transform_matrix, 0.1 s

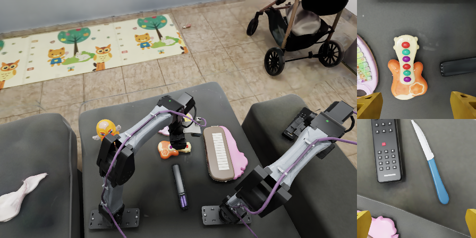R 211 -507 277, 28 -40 -87, -80 -60 1, 92. L 290 -47 155, 0 -18 -98, -100 -5 1, 65. Camera -109 -17 935, 54 -3 -84, -3 -100 1
right matrix: 0.527 -0.801 0.285 0.211 -0.696 -0.599 -0.396 -0.507 0.487 0.010 -0.873 0.277; gripper: 0.092
left matrix: 0.052 -0.999 -0.004 0.290 -0.983 -0.050 -0.177 -0.047 0.177 0.014 -0.984 0.155; gripper: 0.065

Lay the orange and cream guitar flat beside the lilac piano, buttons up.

done
